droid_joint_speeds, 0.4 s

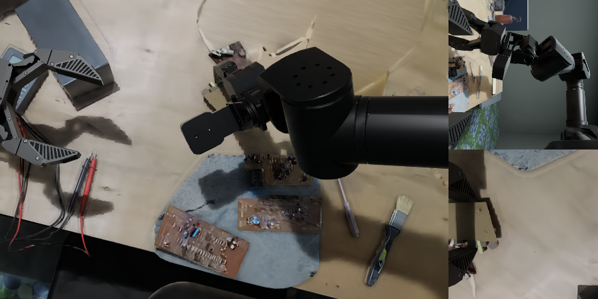R joints -96 -20 124 -112 -22 43 33, 418 9 29, 23 13 -97, 70 67 25, 65. L joints -29 77 -76 -94 68 -48 -65, 284 188 190, 0 -100 0, -100 0 0, 101. Camera 153 66 854, 20 -8 -98, 24 -96 13

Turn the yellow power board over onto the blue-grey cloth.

[-0.20, -0.16, -0.17, -0.31, -0.03, 0.15, 0.21, 0.77, 0.00, 0.00, 0.00, 0.00, 0.00, 0.00, 0.00, 0.06]
